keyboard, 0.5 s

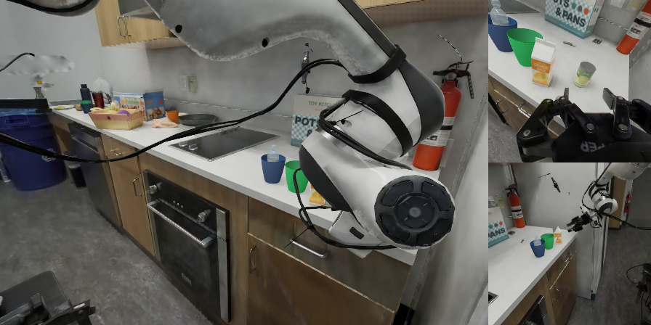R 269 278 482, 31 44 84, 94 -26 -21, 64. Camera 537, 0 37 93, 100 0 0

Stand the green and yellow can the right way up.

> d9 f5 w15 i11 e6 j2 x1
